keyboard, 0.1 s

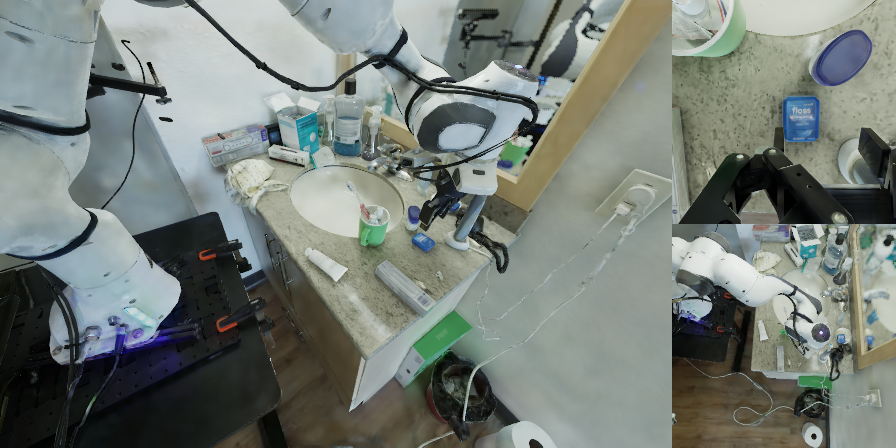R 249 436 463, -5 99 11, 78 -3 63, 65. Camera 518, 1 70 72, 100 -1 0

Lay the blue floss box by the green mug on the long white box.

> f1
